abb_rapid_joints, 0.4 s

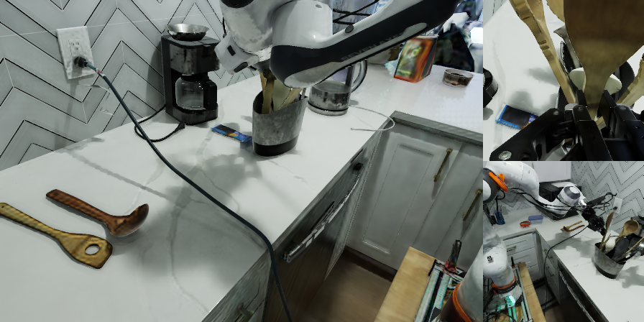R joints -2 -8 4 -123 -61 120 -77, 578 -141 233, 28 -76 -59, -94 -33 -1, 20. Camera 142 535 471, 51 -68 -53, -77 -63 6
MoveAbsJ [-2.1,-8.2,4.4,-122.9,-60.5,120.3,-76.8], vmax, fine, tool0;
g_MoveTo 20.4;

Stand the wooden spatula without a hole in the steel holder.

MoveAbsJ [-2.5,-7.7,4.3,-126.5,-63.2,122.9,-71.8], vmax, fine, tool0;
g_MoveTo 0.0;
